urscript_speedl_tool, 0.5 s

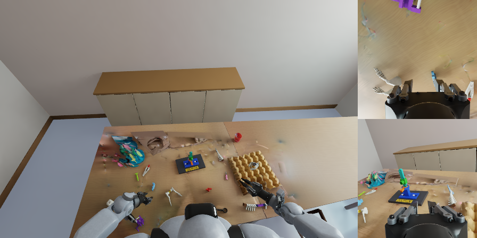R 376 1077 415, -62 32 72, 78 17 60, 23. L -221 1196 362, 27 86 43, -86 2 51, 45. Camera 1290, -2 75 66, 100 2 0

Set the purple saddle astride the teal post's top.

speedl(in_tool([0.000, 0.000, 0.000, 0.00, 0.00, 0.00]), a=5) # right
rq_move(188) # right
speedl(in_tool([0.094, 0.006, -0.037, 0.06, -0.03, 0.12]), a=5) # left
rq_move(123) # left
